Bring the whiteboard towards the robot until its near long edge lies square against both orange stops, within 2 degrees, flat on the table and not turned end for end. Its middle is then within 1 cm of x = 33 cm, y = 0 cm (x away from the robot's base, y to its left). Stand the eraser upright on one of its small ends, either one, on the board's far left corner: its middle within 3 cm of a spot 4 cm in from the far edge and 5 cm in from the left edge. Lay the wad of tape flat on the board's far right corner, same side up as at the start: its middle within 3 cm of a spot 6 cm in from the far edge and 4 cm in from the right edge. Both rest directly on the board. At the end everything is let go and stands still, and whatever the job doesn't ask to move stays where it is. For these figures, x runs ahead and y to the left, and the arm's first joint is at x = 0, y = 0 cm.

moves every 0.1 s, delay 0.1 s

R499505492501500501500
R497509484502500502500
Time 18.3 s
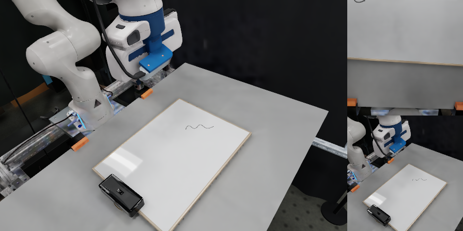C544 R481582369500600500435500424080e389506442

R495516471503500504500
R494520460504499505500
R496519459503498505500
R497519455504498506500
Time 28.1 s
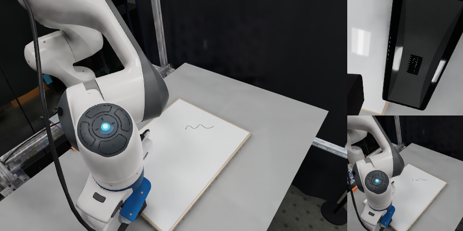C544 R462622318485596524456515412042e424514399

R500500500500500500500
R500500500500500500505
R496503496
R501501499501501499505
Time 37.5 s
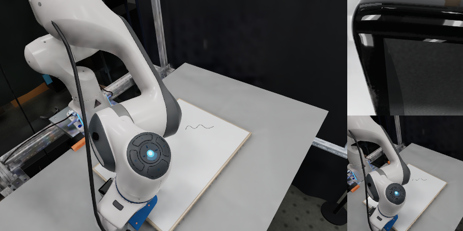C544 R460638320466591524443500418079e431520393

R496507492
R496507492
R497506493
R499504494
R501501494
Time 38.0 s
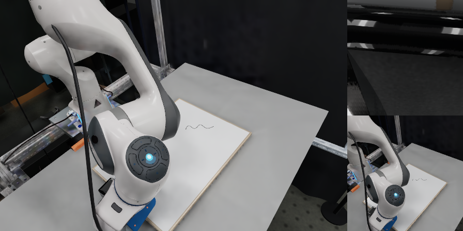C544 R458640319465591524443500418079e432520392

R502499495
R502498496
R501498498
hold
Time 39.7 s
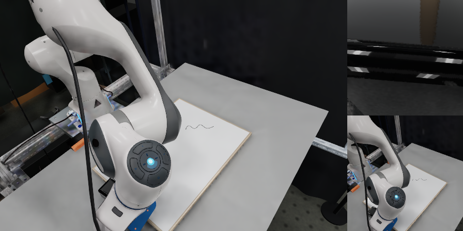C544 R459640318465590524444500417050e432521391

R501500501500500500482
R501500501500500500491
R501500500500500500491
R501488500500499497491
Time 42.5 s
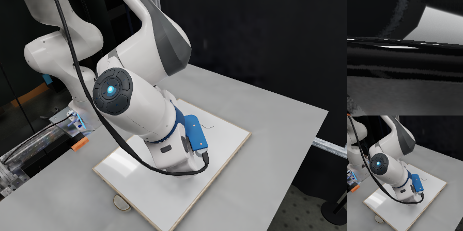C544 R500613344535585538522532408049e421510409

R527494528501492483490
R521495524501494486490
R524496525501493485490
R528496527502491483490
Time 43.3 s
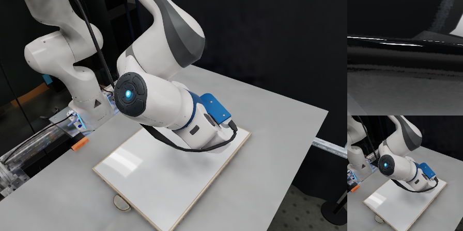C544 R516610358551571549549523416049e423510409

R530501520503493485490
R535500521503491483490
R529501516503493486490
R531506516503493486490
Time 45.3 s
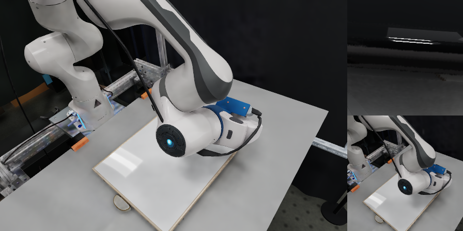C544 R533620372558544569576500436049e436519398

R503502496502503499490
R503501496502503499490
R502501496502503499490
R502502497502503499490
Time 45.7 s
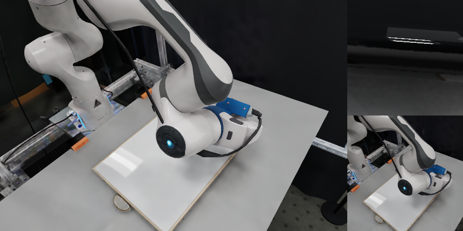C544 R534620372559543568576500435049e436519397

R501502499
hold
hold
hold
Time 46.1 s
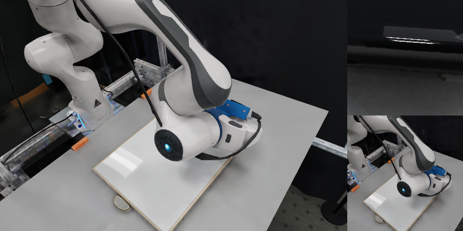C544 R534621371560542568575501433049e436520396

hold
hold
hold
hold
R500499500499500500533
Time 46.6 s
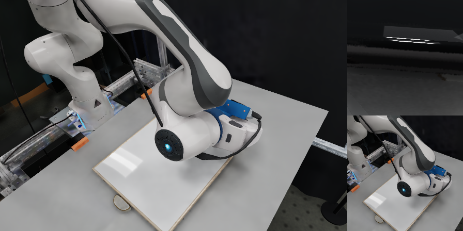C544 R534621371560542568575501433049e436520396

R500499500499500500533
R500499500499500500521
hold
hold
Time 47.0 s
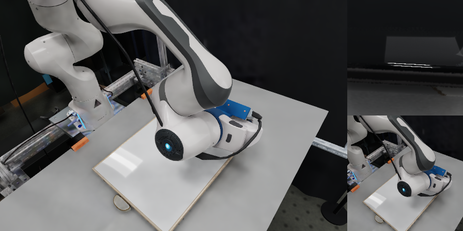C544 R534621371561542568575500433079e436520396

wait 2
R492494493
R485489485
R476484475497500504500
R468480469494499507500
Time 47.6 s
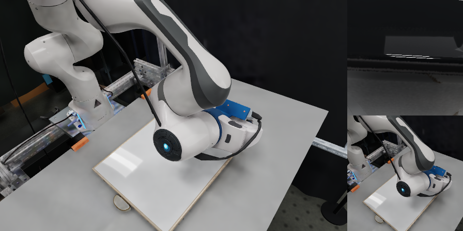C544 R533620369561542567574499433079e435519396

R465477468492498510500
R462479469491499512500
R460483471490499514500
R457488472489499515500
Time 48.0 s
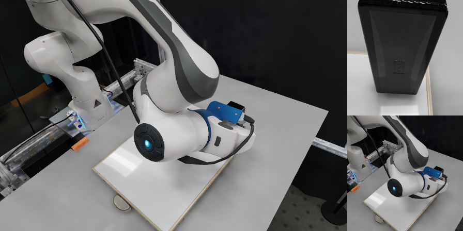C544 R525614358558552562574497433079e430516398

R467493481492500513500
R464499484492501513500
R460505484491501514500
R452509482489501515500
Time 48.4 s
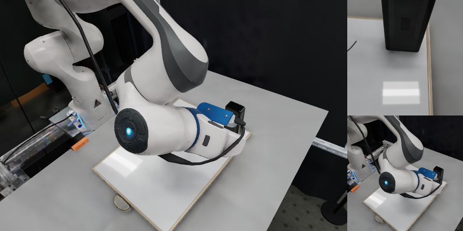C544 R516612350552564556575496434079e427514401

R460506488492501512500
R458506488492501512500
R455507488491501514500
R450509485489501515500
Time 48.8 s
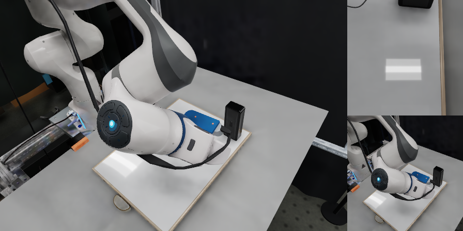C544 R506614344546574549575497434079e424512403

R460506490492502512500
R458506490492502512500
R455507488490502513500
R450508485489502515500
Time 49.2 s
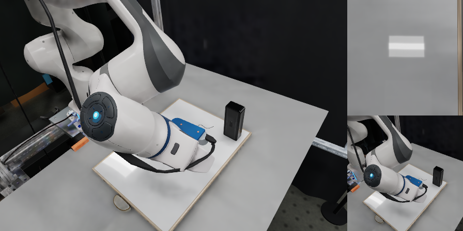C544 R496617339538583540576497435079e422511405

R460505490492502512500
R459505490492502512500
R456506488490502513500
R451508485488502514500
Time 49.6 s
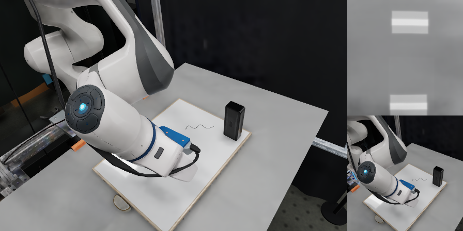C544 R485619333529590531576498435079e419510406

R460506491491502511500
R459505491491502511500
R456505489490502512500
R453506486489502513500
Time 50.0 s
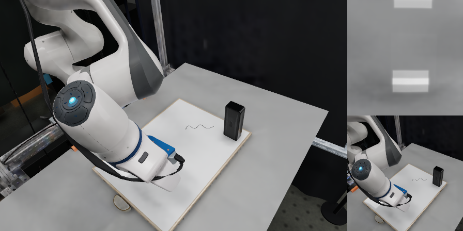C544 R475621328520596521576498435079e418509407

R460504491492502511500
R464504493493502510500
R467503494493502509500
R469503494493502509500
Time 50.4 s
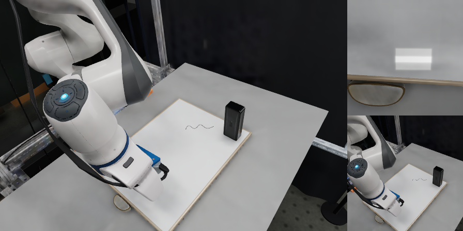C544 R465623323512599511576499435079e416509408

R471503496494502508500
R475502498495502507500
R478501499496502506500
R480500500497502505500
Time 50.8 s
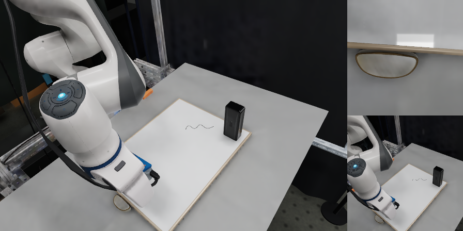C544 R459625320506600505576499435079e415509407

R481499500497502505500
R481499500497502505500
R482500501497502505500
R483500502497502505500
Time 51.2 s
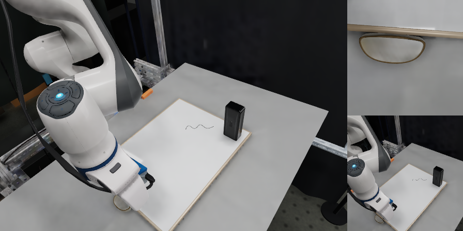C544 R456625318504600502576499435079e415509407

R486499503498502504500
R488498504499502503500
R489498505499502503500
R490498505499502503500
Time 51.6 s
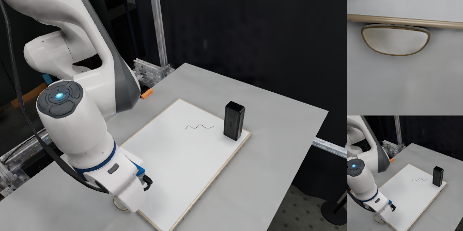C544 R455626318502600501576499435079e415509407

R490498505499502503500
R490498505500502503500
R491498505
R494498504
R497498503
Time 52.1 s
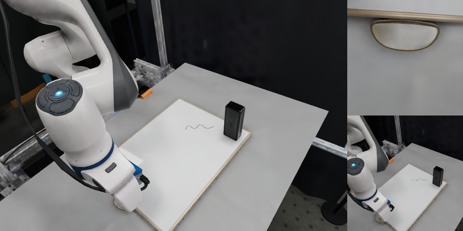C544 R453626318500600500575500434079e414508408

R499499502
hold
hold
hold
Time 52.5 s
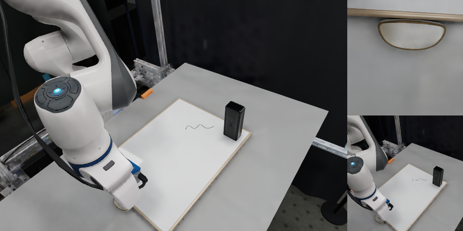C544 R452625319500600500575500434079e413508409

hold
R502501499
R502500498
R502500498
R502500498
R502500498
R501510499
R501520499
R500531499
R500538499
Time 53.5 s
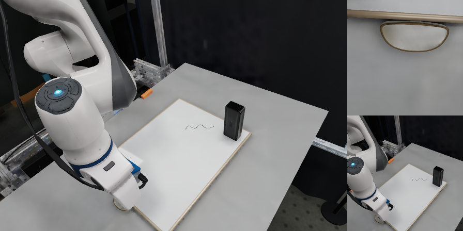C544 R452626320500600501575501434079e414508408

R501540499
R501536499
R502530499
R503524500
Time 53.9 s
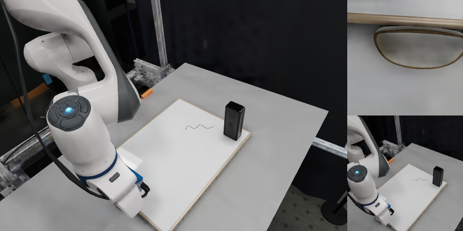C544 R451635319498600501575502434079e417510403

R503517500
R504514500
R504514500499500497500
R504514500499500497500
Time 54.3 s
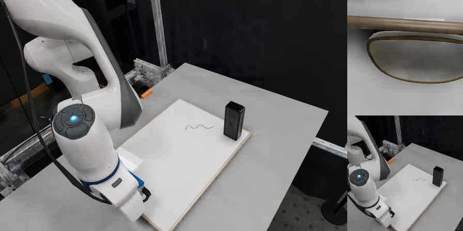C544 R451639319497600501575503434079e419512401

R504515501
R503515502
R503514502
R503513502
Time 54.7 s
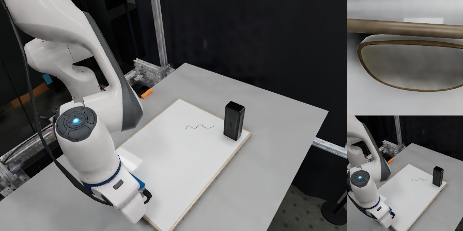C544 R451641319497600500575502434079e420513400

R503511502
R503509501
R502508501
R502507501
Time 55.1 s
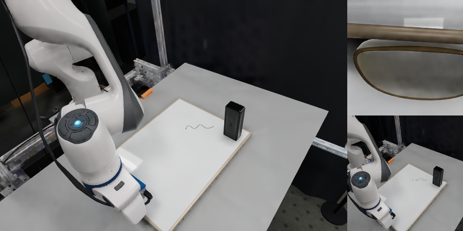C544 R451642319498600500575502433079e420513399

R501507501
R500505501
R499503500
hold
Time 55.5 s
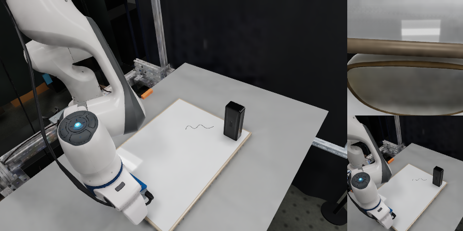C544 R452644319500600500575500433079e421514398

hold
hold
hold
hold
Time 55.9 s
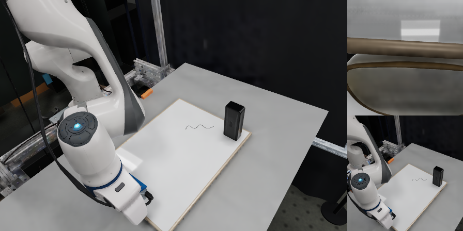C544 R452644319500600500575500434079e421514398

hold
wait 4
R500498500500500500495
R500498500500500500495
R500498500500500500492
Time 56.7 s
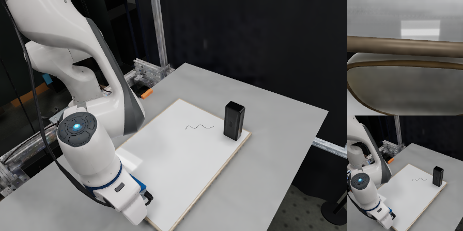C544 R452644319500600500575500434076e421514398

R500498500500500500492
R500498500500500500492
R500498500500500500492
R500499501500500500492
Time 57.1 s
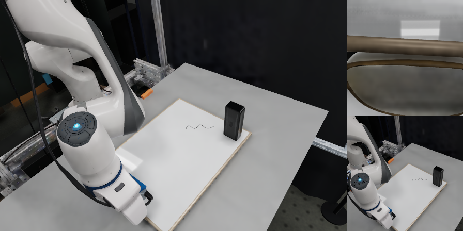C544 R452644319500600500575500434065e421514398

R500499501500500500492
R500500501501500500492
R500500501501500500492
R500501501501500500492
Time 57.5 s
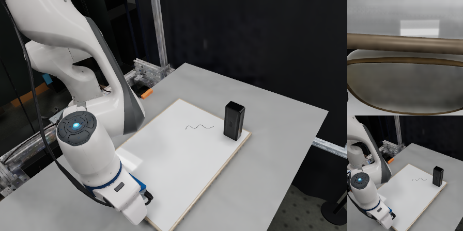C544 R452644319500600500575500434056e421514398

R500501501501500500495
R500500501501500500495
R500490501500500500506
R500480500
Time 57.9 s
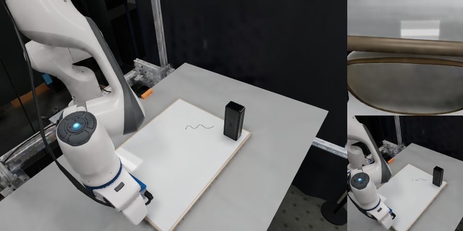C544 R452644319500600500575500434055e420513398

R512468498
R524460495
R537468492
R546479491
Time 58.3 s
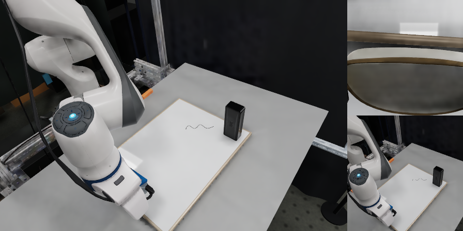C544 R455636319501600501576500435055e419511402

R550492490499502502500
R548503489500502503500
R543510487500503503500
R536514485500503504500
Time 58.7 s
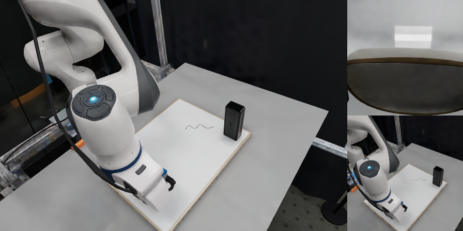C544 R468630319503600501576498436055e420511403

R525515486499503503500
R518518488499503503500
R513520490499503503500
R512520491499503503500
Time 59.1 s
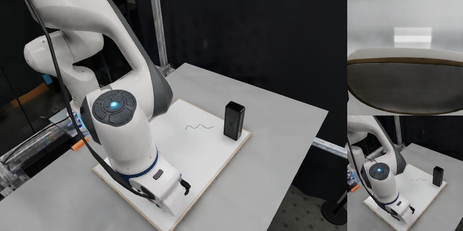C544 R474632317502600501576499435055e424514400

R511518491499503503500
R510517491498502502500
R509517491498502502500
R508517492498503502500
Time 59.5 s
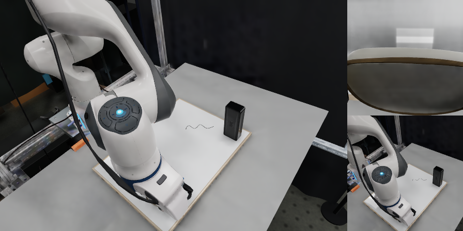C544 R475635317501600502576501435055e425515398

R508517492498503502500
R508517492497503502500
R508515492497503501500
R508514493498502501500
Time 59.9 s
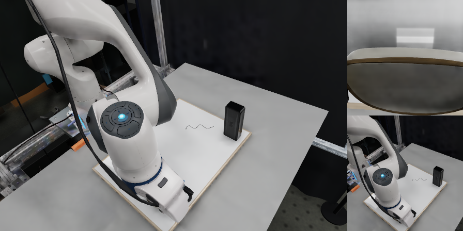C544 R475637317501600502576501435055e426516397

R508512493498502502500
R507511493498502502500
R507510493498502502500
R507509493498503501500
